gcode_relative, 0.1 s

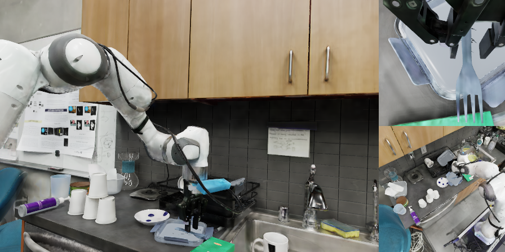R 587 -212 38, -2 2 -100, 94 -35 -3, 35. Camera -173 -529 381, 91 41 1, 41 -91 3

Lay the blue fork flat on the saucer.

G91 G1 X-0.2 Y-0.1 Z-2.9 A0.0 B0.0 C0.0 S34.3
